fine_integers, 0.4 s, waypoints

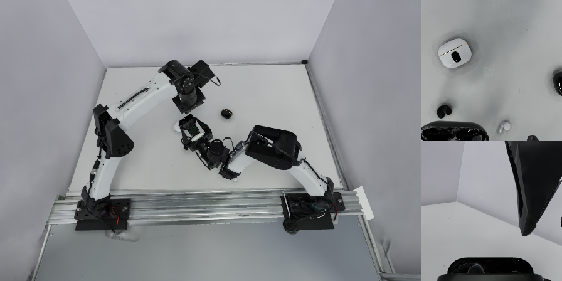R 289 68 141, 84 52 12, 49 -84 22, 68. L 344 59 191, 34 0 -94, 50 -85 18, 33. Camera -197 -12 876, 49 0 -87, -3 -100 -2
28885,6850,14146,-17939,-7374,-21504,6819,34420,5864,19150,28829,8340,4980,3346

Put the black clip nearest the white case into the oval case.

21132,9821,15931,-16468,-7864,-20151,5734,32612,8168,20593,27045,10129,2804,3251
